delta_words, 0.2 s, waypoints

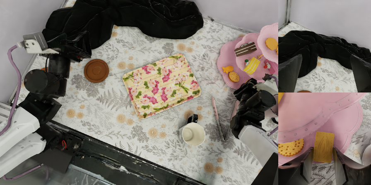R 453 720 176, 52 42 74, 82 -1 -57, 35. L -205 507 293, 11 -10 99, 91 -39 -14, 86. Camera 765, 0 98 21, 100 0 0

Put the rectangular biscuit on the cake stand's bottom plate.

R right 12 up 11 away 4 tipaway 3 cw 2 tipright 2 close 35 L right 0
